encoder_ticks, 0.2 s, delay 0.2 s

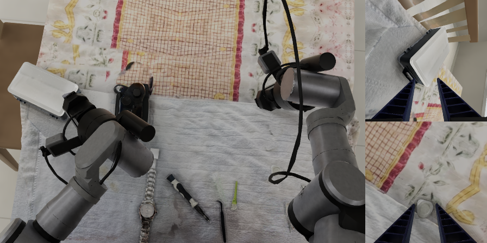R joints -73 -22 57 -14 -86 50 -125, 568 -192 12, 33 22 -92, 56 -83 0, 40. L joints -29 18 -27 -91 -28 94 -75, 469 301 85, 45 65 -61, 49 39 78, 42. Camera 147 -8 1104, 29 3 -96, 10 -100 0
1219,1794,2693,1892,1068,2620,625,40,1716,2248,1741,1017,1735,3121,1198,42

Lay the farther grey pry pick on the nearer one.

1219,1797,2694,1896,1067,2620,629,26,1716,2248,1741,1017,1735,3121,1198,42
